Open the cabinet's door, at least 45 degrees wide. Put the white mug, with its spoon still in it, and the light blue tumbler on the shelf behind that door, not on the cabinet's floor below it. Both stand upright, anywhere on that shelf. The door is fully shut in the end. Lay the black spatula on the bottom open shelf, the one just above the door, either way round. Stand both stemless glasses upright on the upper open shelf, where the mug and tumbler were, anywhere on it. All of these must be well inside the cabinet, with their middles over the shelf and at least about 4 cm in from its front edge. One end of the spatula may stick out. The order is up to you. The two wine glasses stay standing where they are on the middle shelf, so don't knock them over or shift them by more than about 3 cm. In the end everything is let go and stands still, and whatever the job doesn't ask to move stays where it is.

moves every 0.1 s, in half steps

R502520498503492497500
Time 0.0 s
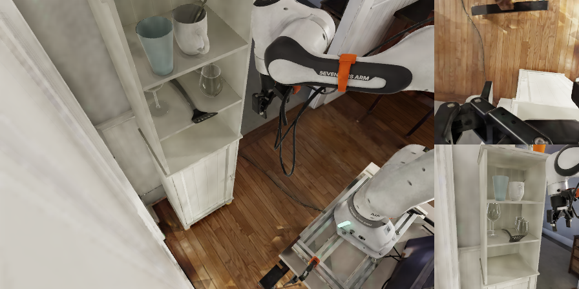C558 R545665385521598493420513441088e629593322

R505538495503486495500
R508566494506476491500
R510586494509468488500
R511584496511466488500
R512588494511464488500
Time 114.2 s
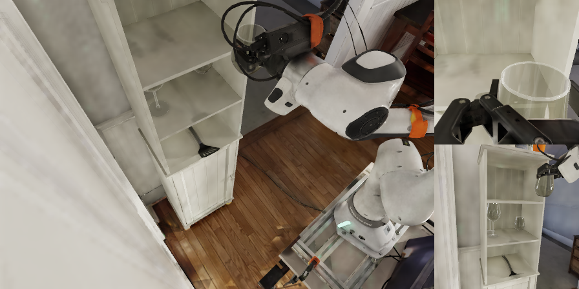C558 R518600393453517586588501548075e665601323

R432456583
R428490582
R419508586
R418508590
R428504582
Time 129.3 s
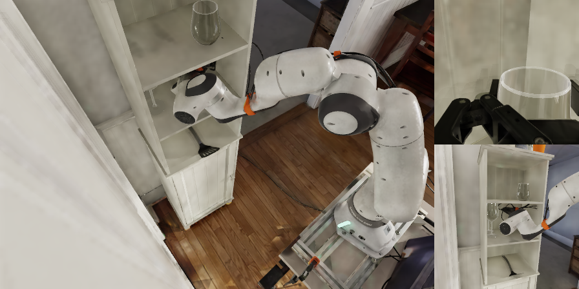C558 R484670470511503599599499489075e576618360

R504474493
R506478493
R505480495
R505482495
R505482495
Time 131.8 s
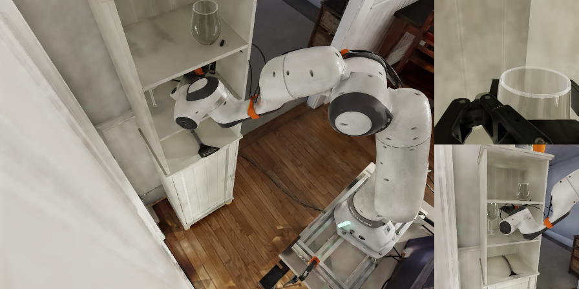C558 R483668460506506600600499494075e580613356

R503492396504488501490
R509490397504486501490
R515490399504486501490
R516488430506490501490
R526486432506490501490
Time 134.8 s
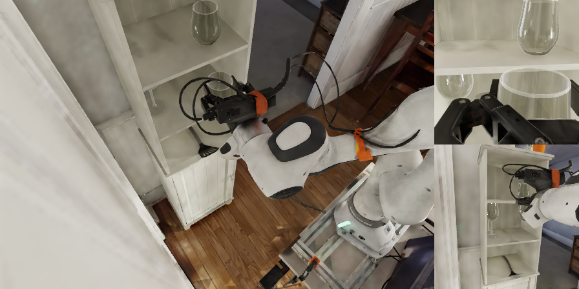C558 R499627384461502592592500539075e639593322

R455340483496492499490
R452340485496492499490
R441350499496492499490
R431360513497492497490
R419406541497494497490
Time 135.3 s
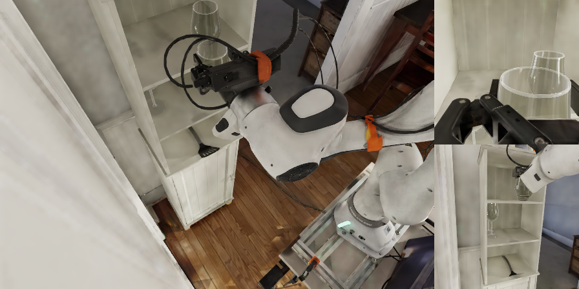C558 R494600382457502590590500543075e641594323

R406450562
R407486565
R401506574
R400508579
R407502573
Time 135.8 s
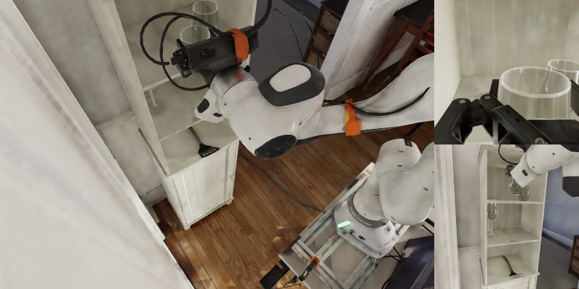C558 R484600391456505590590499544075e631592327

R408500577
R405502581
R414500572
R410502578
R410504578
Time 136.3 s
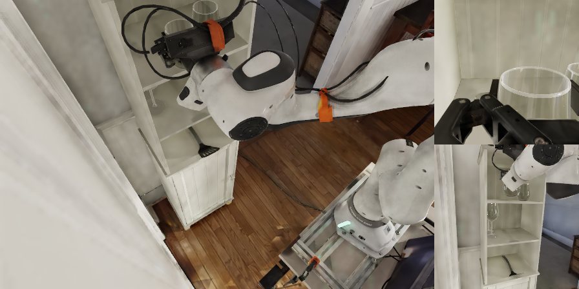C558 R474603402456506590590498544075e620593331

R413502574
R418504569
R424504561
R433502552
R438500545
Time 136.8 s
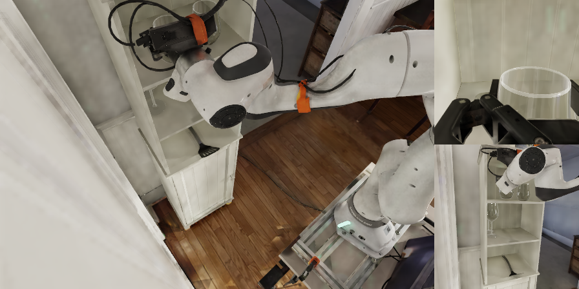C558 R466606411456506590590498544075e611594335

R448502537
R456504531
R461506528
R466502523
R468504521
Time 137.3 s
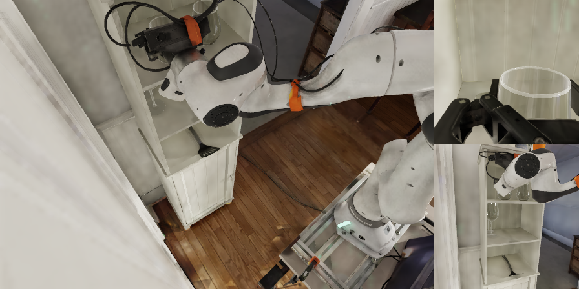C558 R463608413456506590590499544075e608595337

R471506520
R471508520
R473506520
R473506520
R475506519
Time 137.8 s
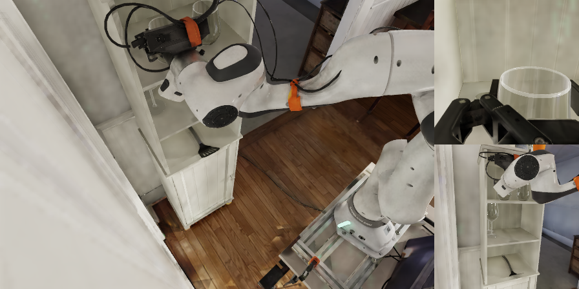C558 R463609413456505590590499544075e607595337

R475506519
R475506519
R475506519
R476506517
R478506514
R484506507
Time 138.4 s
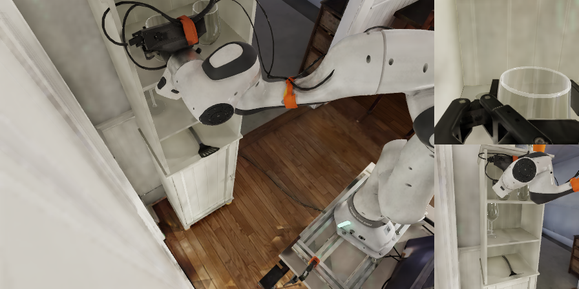C558 R460609416456504590590500544075e605596338

R491506502
R497506497
R501508496
R503506495
R503506495
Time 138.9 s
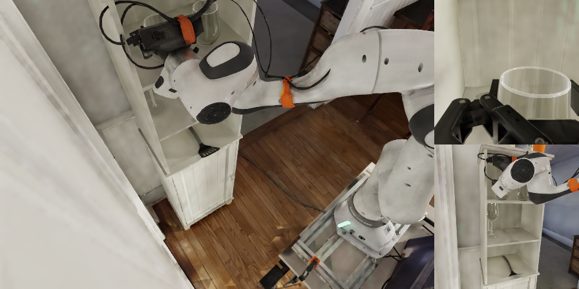C558 R459609416456503590590500544075e604596338

R503506495498500500514
R503506495498500500514
R503506495498500500514
R505504497500502500508
R507496497
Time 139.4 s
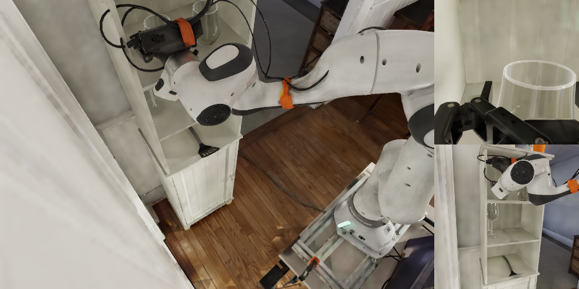C558 R459611416455504589589500545088e604596338

R509490498
R509490498
R509490498
R508490500
R508492500
R506494499
R512498482
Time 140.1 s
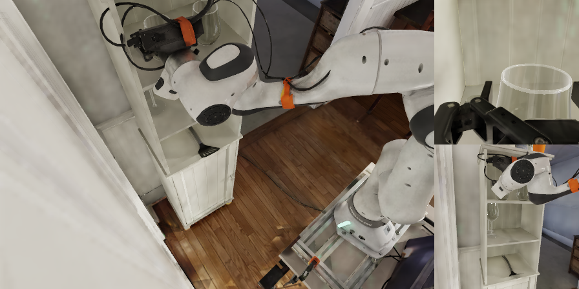C558 R459609416456504590590500544088e604596338

R518502465
R530504439
R543504422
R544504424
R550500423
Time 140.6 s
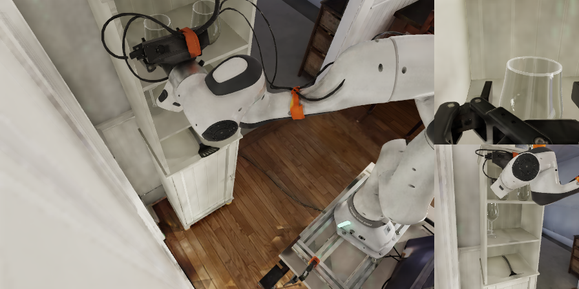C558 R463609404456503590590500544088e609595335

R552500426
R552498428
R541500448
R535500457
R529502464
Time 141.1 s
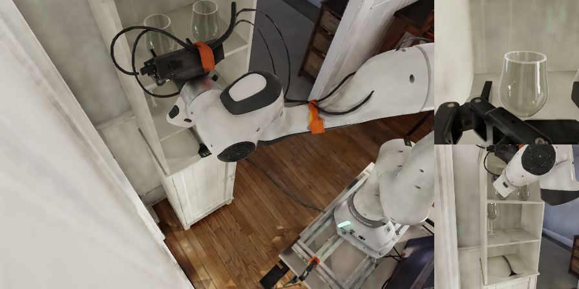C558 R470607393456503590590500544088e617593331

R526502467
R522502468
R519500472
R516500477
R515500481
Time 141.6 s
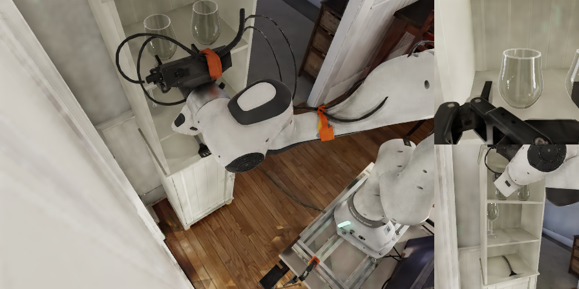C558 R473607387456503590590501544088e620593329

R512500482
R512500484
R510500484
R509502490
R506502493
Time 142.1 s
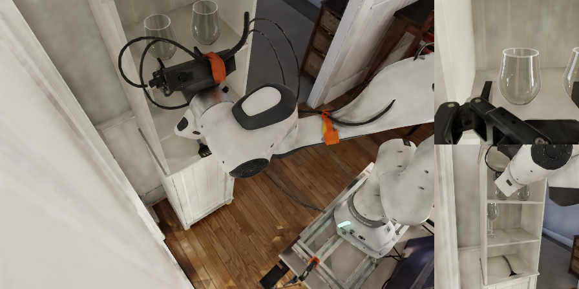C558 R475607384456503590590501544088e622592328

R505502497
hold
hold
hold
hold
hold
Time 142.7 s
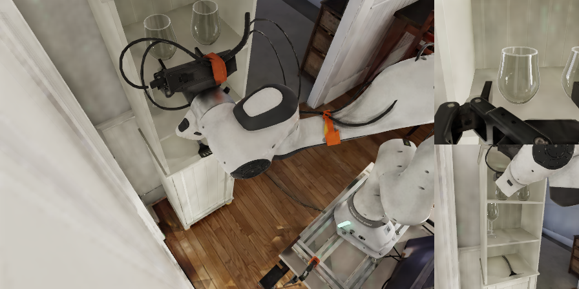C558 R475607384456504590590500544088e622592328

hold
hold
hold
hold
hold
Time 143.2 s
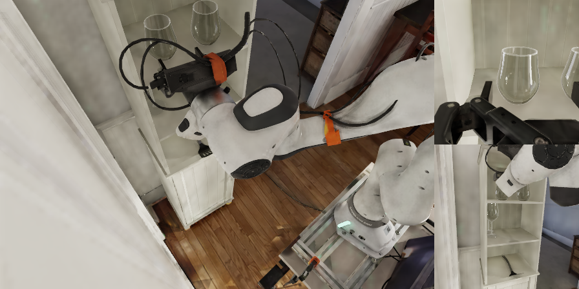C558 R475607384456504590590500544088e623592328

hold
hold
hold
hold
hold
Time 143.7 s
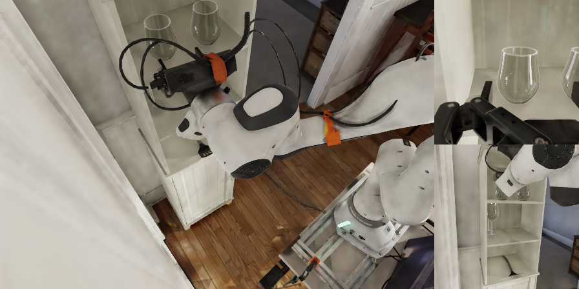C558 R475607384456504590590500544088e623592328

hold
hold
hold
hold
hold
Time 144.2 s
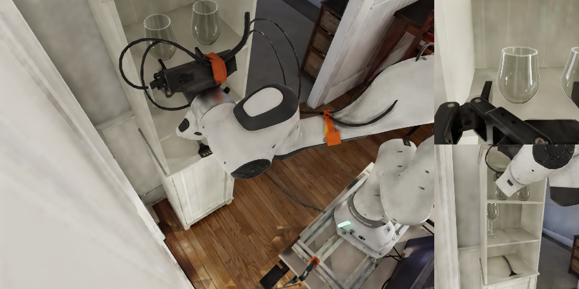C558 R475607384456504590590500544088e623592328

done
